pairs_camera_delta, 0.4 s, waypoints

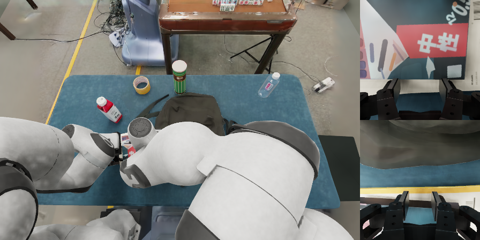R -167 142 830, -14 37 92, 18 92 -34, 30. L -289 162 834, 20 36 91, 19 90 -40, 50. Camera 851, -2 -40 -92

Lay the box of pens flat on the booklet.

R: position x=+9 y=-5 z=-9 rotation rx=+0.0 ry=-1.3 rz=+0.0 grip=+32 | L: position x=-9 y=-5 z=-8 rotation rx=+0.0 ry=+0.5 rz=-0.2 grip=+12
